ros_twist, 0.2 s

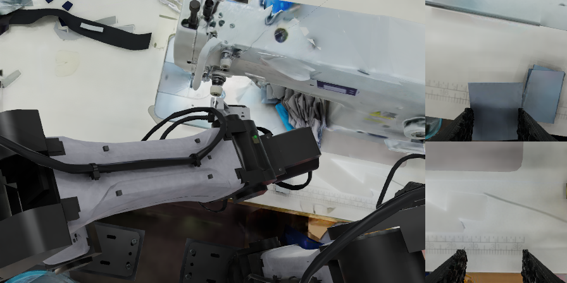R 164 -396 65, 33 1 -94, 0 -100 -1, 44. L 159 -67 59, 26 2 -97, 15 -99 2, 36. Camera -3 -2 708, 30 -7 -95, 17 -98 12

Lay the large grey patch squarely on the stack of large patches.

right_twist: {linear: {x: 0.000, y: 0.000, z: 0.000}, angular: {x: 0.00, y: 0.00, z: 0.00}}
right_gripper: {position: 0.044}
left_twist: {linear: {x: 0.020, y: -0.095, z: -0.016}, angular: {x: -0.03, y: 0.36, z: -0.22}}
left_gripper: {position: 0.034}
